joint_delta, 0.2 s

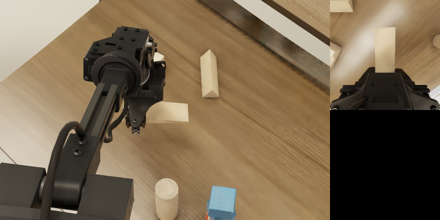R joints 35 16 13 3 62 79, 272 188 82, 0 1 -100, -73 -69 -1, 28. Camera 37 -85 749, 35 32 -88, 68 -73 0

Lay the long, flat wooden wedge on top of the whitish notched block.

R511564400495536566472
